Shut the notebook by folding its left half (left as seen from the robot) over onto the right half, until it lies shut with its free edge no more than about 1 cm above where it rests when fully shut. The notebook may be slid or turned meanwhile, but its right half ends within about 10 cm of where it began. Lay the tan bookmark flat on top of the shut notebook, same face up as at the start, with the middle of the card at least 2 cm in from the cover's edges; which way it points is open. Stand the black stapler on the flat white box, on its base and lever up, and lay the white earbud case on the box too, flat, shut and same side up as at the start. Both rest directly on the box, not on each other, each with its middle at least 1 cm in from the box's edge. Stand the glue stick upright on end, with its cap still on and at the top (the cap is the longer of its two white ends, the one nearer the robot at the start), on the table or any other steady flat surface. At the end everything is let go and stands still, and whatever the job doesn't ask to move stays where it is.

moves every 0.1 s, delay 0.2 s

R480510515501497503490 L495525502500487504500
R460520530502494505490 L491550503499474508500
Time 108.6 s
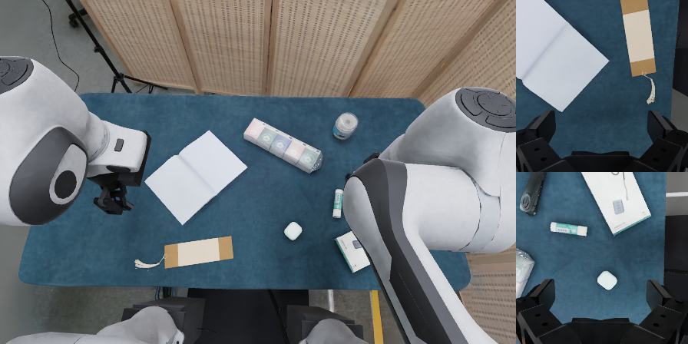C567 R557643289500600498492498400085e550557173 L433642296501600499495499400085e426558178

R441531543501491508481 L487573504498464512500
R430540549500490509490 L483589504496459514500
R428544553498490510482 L482594504495458514494
R429544555498490510490 L482593506495457514494
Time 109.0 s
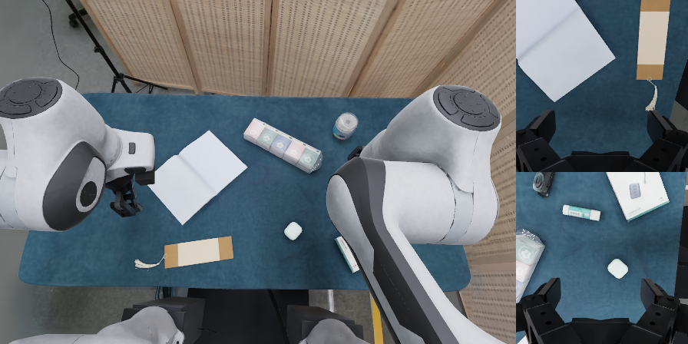C567 R545647298495600504499504400066e552555181 L431656297494600500526502403085e430556184

R430542557498490511481 L484590506495458513492
R431541557499490511490 L487587506496460512500
R430541557499489510481 L492586506496471508500
R430541557500489510490 L495586506497482504500
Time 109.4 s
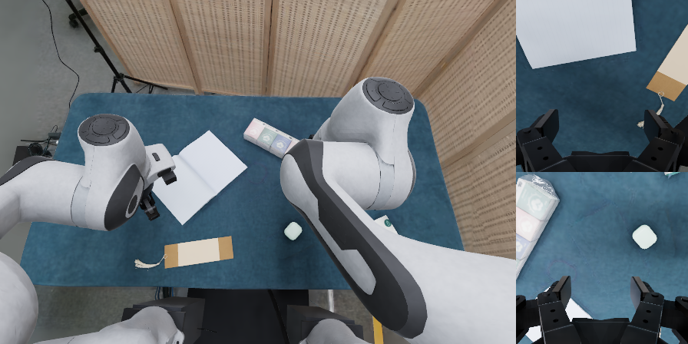C567 R524658312485599504508505400047e551551202 L425680297481598492564507423077e434551205

R429541557500489510481 L499576506497490500500
R428541557500490511490 L502567506497495498500
R428542557500490511481 L503552506498497498500
R428542558501490511490 L503541506499498498500
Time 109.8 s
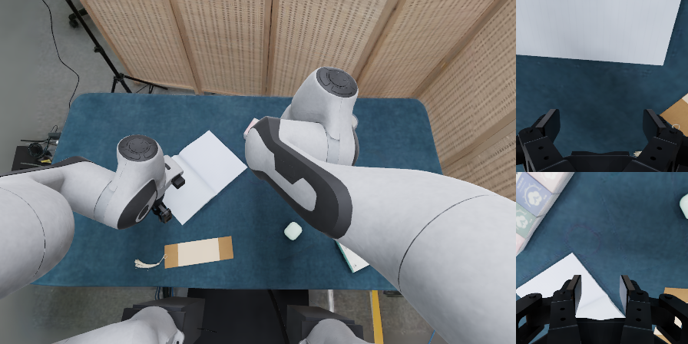C567 R505668327476597503519508402028e547553224 L423702297477597488574509433077e430552229

R428543558501490511481 L502530505
R428544558501490511490 L500522504
R433552554501490511482 L499515503
R437561550501491511491 L499511503
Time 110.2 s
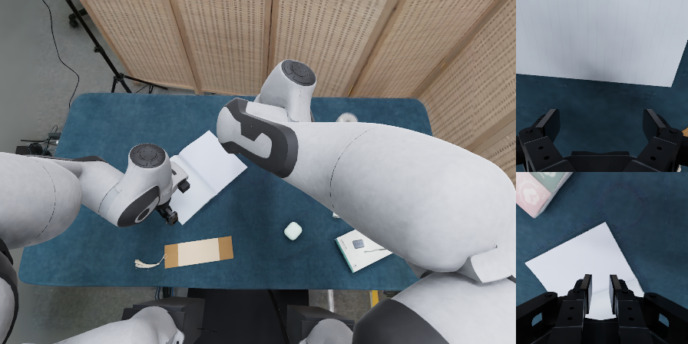C567 R485679342467594502528512405009e541561245 L424711298479597487574507433077e425555242

R452567539501494508491 L499508502
R465570530500497506500 L499507502
R478560520500499504500 L500507502
R486548513500500503500 L500507502
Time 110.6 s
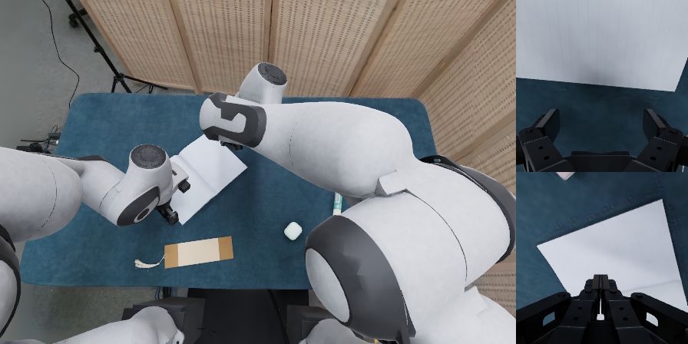C567 R471696353461592500534515407001e536574261 L424712298479597487574507434077e424556244

R490533509 L500507501
R491522506 L501506501
R492515504 L501504500
R492512503 L501502501
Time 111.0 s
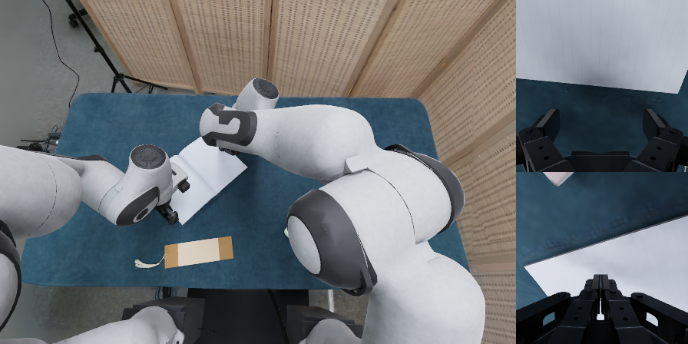C567 R470709355460592500534515407001e533582269 L424713299479597487575507434077e424556245

R493509503
R493508503 L500498500
R493507503 L500498500
R493506503 L500498499
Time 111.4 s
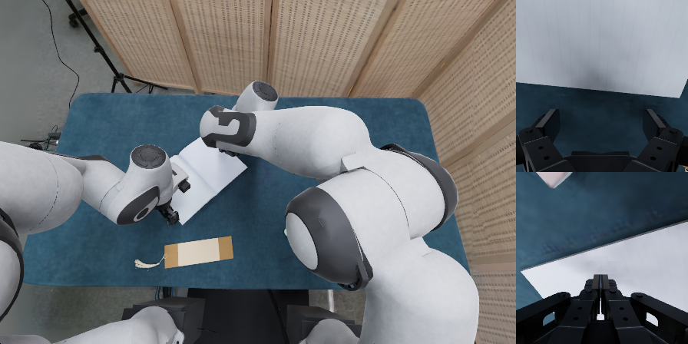C567 R470710355460592500535515407001e533584270 L424714299480597486575506434077e423557247

R493506503 L500498499
R493506503 L500498499
R494506503 L500498499
R496505502 L500498499
R498503501 L500498499
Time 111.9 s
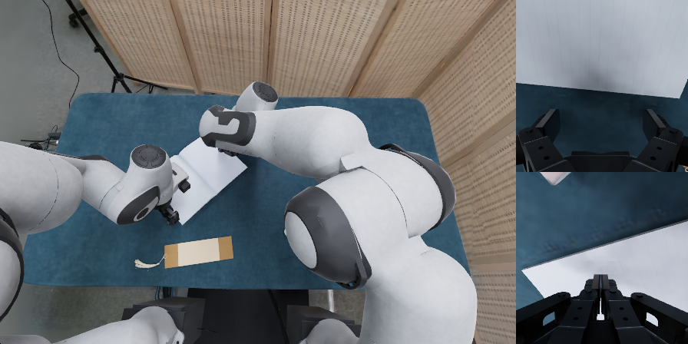C567 R468711356459591500534515407001e533585271 L424714299480597486575507434077e423557247

L499498499
L499498499
R500497500 L499498499
R501498499 L499498499
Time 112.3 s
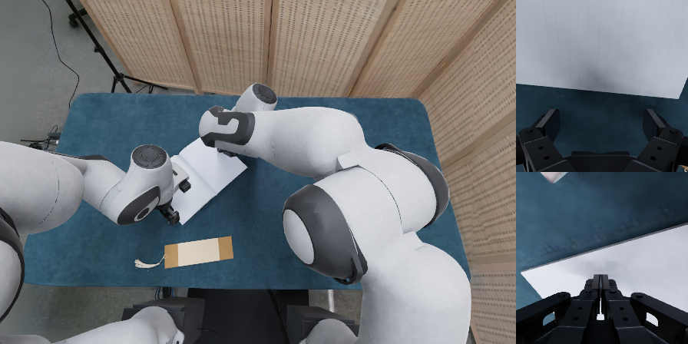C567 R468712356458591500534516407001e533586271 L424714299480597486575507434077e423557247

R501498499 L499498499
R501499498 L499498499
R501499498 L499498499
R501499498 L499498499
R501499498 L500498499
R501499498 L500499498
R501499498 L500499498
R501499498
R501499498
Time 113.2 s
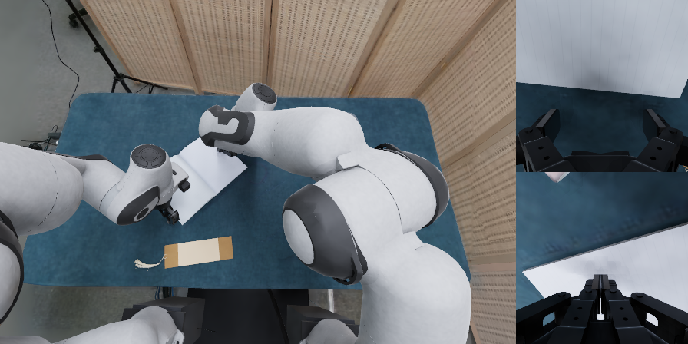C567 R468712356458591500534516407001e533586271 L424714299479597487575507434077e423556246

R501499498
R501499498
R501499498
R502502499 L501502502
R502505500 L501504503
R502508500 L501506503
R502510500 L501508503
R502512501 L500509503
R501514502 L501510503
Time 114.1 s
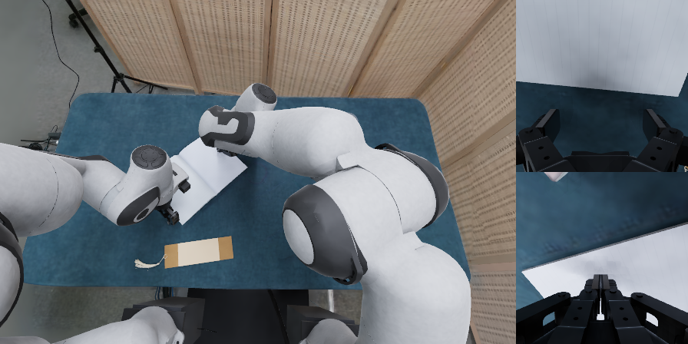C567 R468712356458591500534516407001e533586271 L424714299479597487575508434077e423556246

R501516503 L501511503
R501517503 L502512503
R501518504 L502513503
R500519505 L503513503
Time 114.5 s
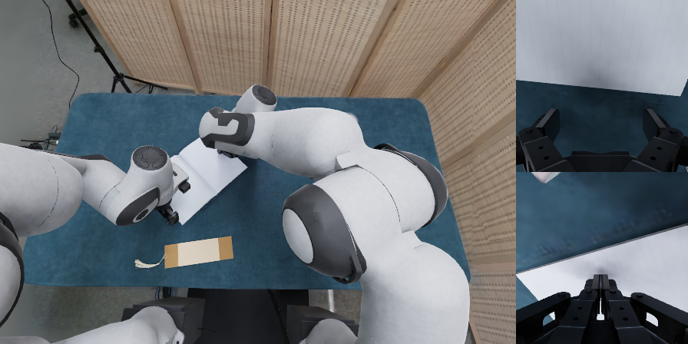C567 R468714355458591499534515407001e532586272 L423714299478597488575509434077e424556246

R500521505 L503514503
R500524505 L503514503
R500527505 L504515503
R500530505 L504515504
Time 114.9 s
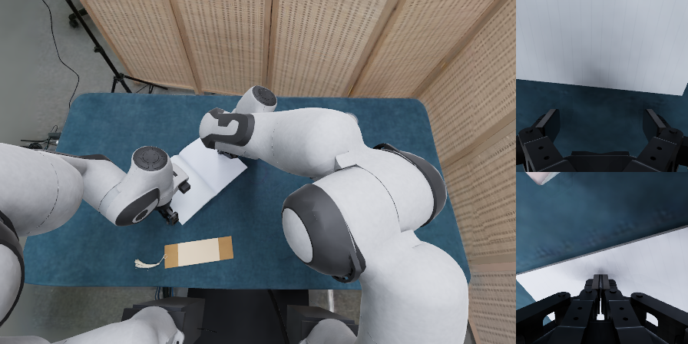C567 R468714355458591499534515407001e532587272 L423714299477597488574509434077e423556246

R500531505 L504515504
R500531505 L504514504
R500530505 L504513505
R500530505 L504513505
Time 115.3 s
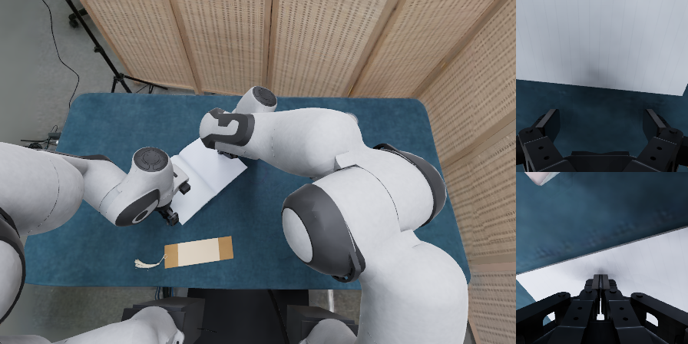C567 R468714355458591499534515407001e532587272 L423715298477597487575509434077e423557247

R500530505 L503512505
R500530505 L503512505
R500530505 L502510504
R500530505 L502507503
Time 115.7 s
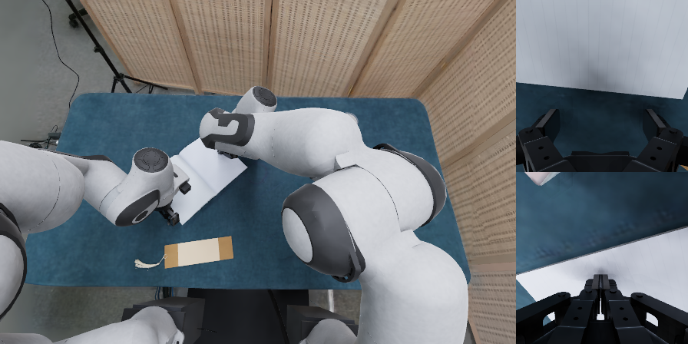C567 R468714355458591500534515407001e532587272 L424716299479597488575508434077e423558248

R500530505 L501503502
R500530505 L501501503
R500530505 L500499503
R500530505 L500499502
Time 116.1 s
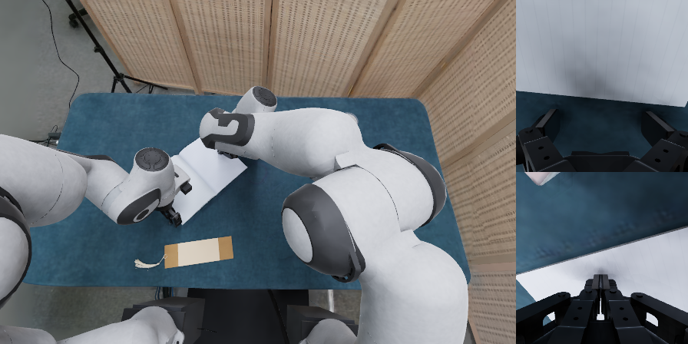C567 R468714355458591500534515407001e532587272 L424718299479597486575507434077e422559251

R500530505
R500530505 L502499502
R500530505 L503499503
R500530505 L505499504
R500530505 L507500505
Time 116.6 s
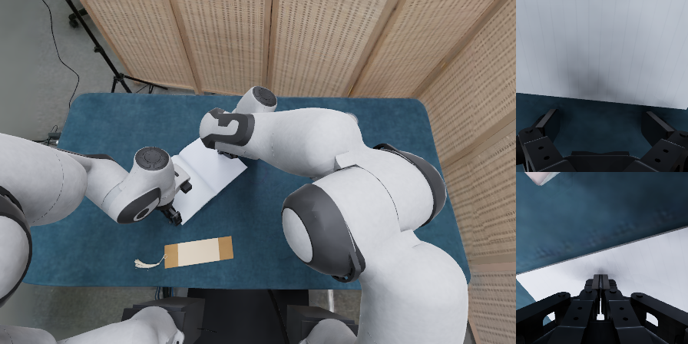C567 R468714355458591500534515407001e532587272 L424718300479597487575507434077e422559251

R500530505 L508500505
R500530505 L509501505
R500530505 L510500506
R500530505 L511500508
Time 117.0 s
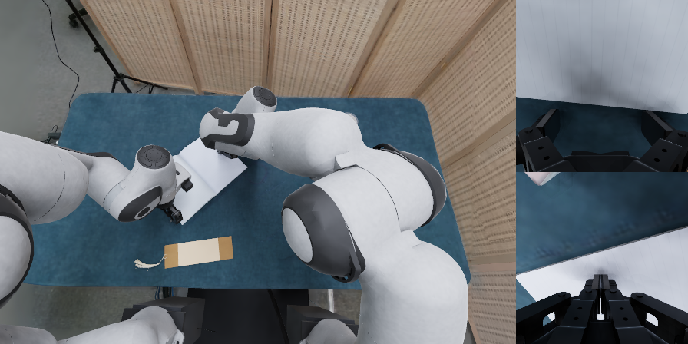C567 R468714355458591500534515407001e532587272 L425718301479597487575507434077e422559251

R500530505 L512495508
R500530504 L513491508
R500530504 L513486508497498496500
R500530503 L513480508495497493500
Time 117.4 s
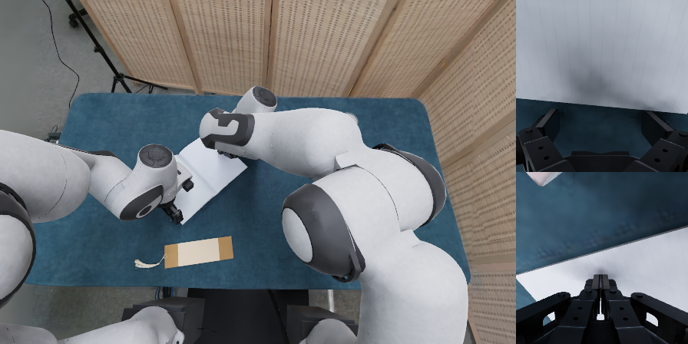C567 R468714356458591500534516407001e532587272 L425718301478597486574508434077e422559252

R500530502 L512475508492497489500
R499531500 L510471508491496487500
R498530498 L507468510493496487500
R497530497 L507466512494497488500
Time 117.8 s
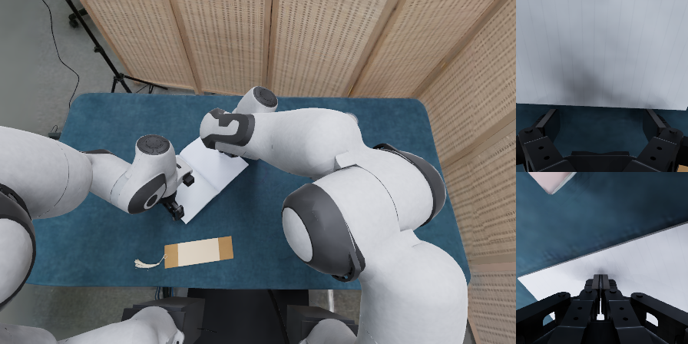C567 R469714357458591502533518407001e532587272 L428715301487596476577495437077e422559251

R497530497 L510465515497502491500
R497530497497499500499 L513464518499507493500
R497530496497499500499 L514463518502512492500
R497530496497499500499 L515462516505515490500
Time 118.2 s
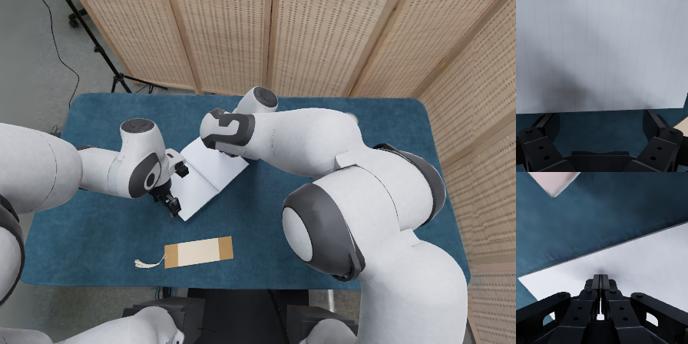C567 R469714358458591503533518407001e533587272 L428709303495594467575482437077e422558248

R496530495497498500499 L519460518508513488500
R495530494497498500499 L523459518511510488500
R493530493497498500499 L528458519512506488500
R493530492496498500499 L531460519512505487500
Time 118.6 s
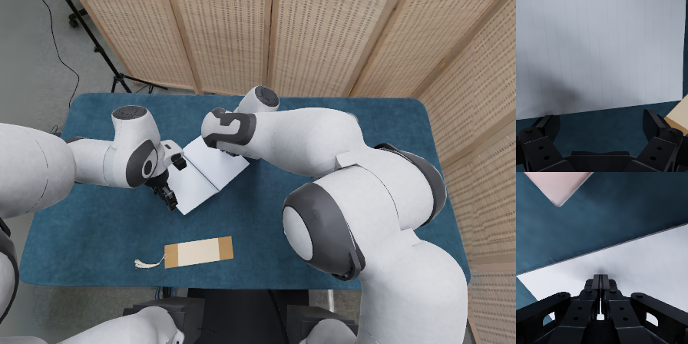C567 R470714358459591503533518407001e533587272 L429702307500596471569479431077e424556244

R492530491496498501499 L535463518510505487508
R492530491496498501499 L536468518509505488508
R492530491496498501499 L532475514505504491508
R492530491496498501499 L525480510503503494500
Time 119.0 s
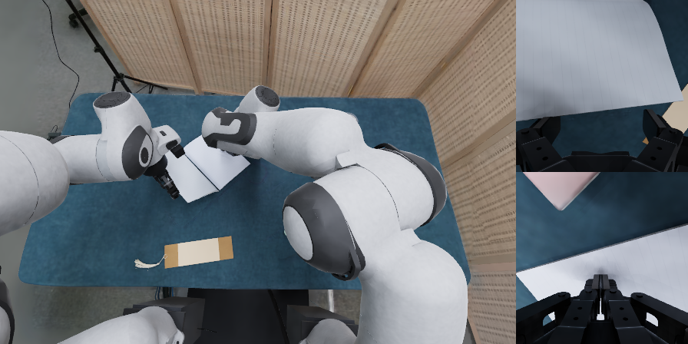C567 R470714359459591504533519407001e533587272 L437691315511598481565479427084e428553237

R492530491496499501499 L516486502501502496500
R492530491496499501499 L510490495500502497500
R492530491496499501499 L507493491499502497500
R492530491496499501499 L506495490499502498500
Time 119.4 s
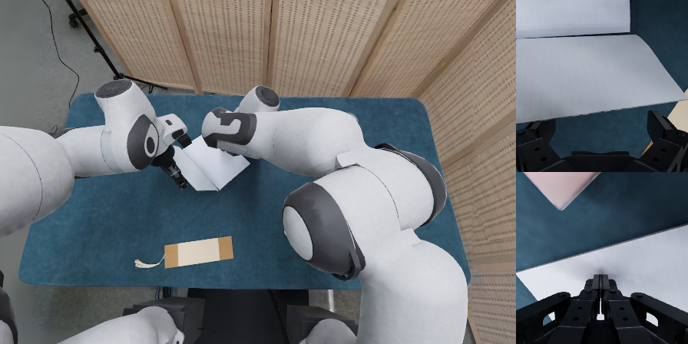C567 R470714359459591504533519408001e533587272 L441688319513598484564479426085e428553236

R492530491496499501499 L506495490499502498500
R492530491496499501499 L506495490499502498500
R492530491496499501499 L505495491
R492530491496499501499 L502495493
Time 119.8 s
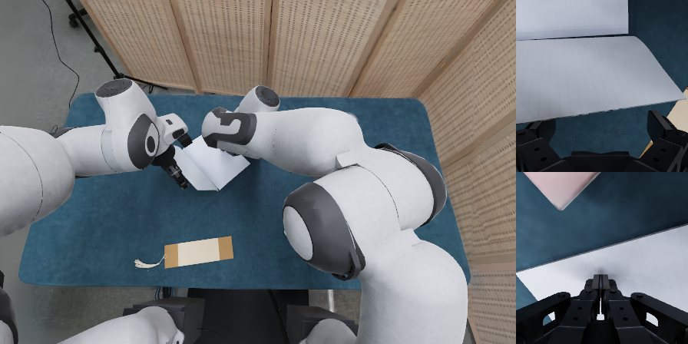C567 R470714359459591504533519408001e533587272 L442688318514598483563478425085e429553236

R492530491496499501499 L498495495
R492530491496499501499 L496496495
R492530491496499501499 L495498496
R492530491496499501499 L496500497
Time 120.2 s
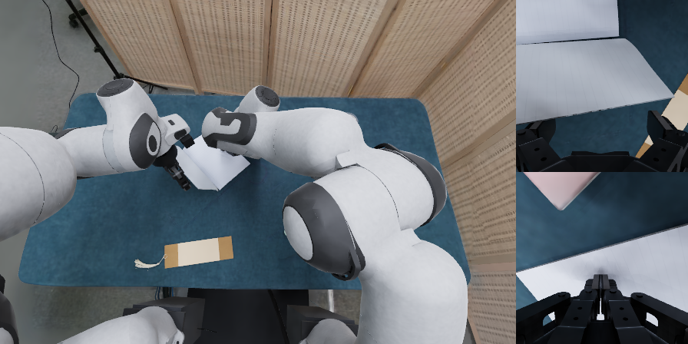C567 R470714359459591504533519408001e533587272 L443686317514597482562477425085e429552235

R492530491496499501499 L498501498
R492530491496499501499
R492530491496499501499
R492530491496499501499 L501501502
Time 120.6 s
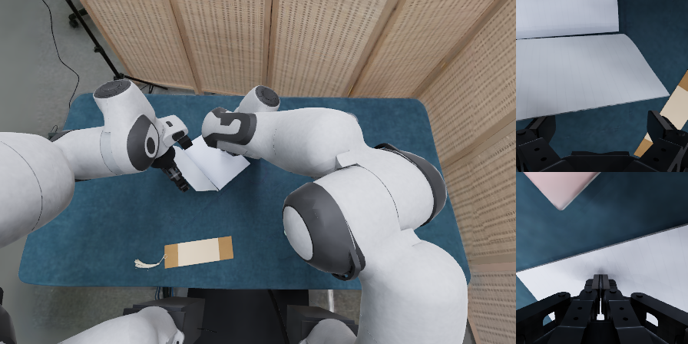C567 R470714359459591504533519408001e533587272 L442686316514597482562478425085e430552233

R492530491496499501499 L501501502
R492530491496499501499 L500501502
R492530491496499501499 L500501502
R492530491496499501499 L500501502
R492530491496499501499 L500501502
R492530491496499501499 L500501502
R492530491496499501499 L500501502
R492530491496499501499
R492530491496499501499
R492530491496499501499
R496498495496499501499
R500466498496499501499
R518449494495501500514 L506498505497489496500
R537434492496505499500 L510494508494478494500
R564446486496511497510 L516492516494466494500
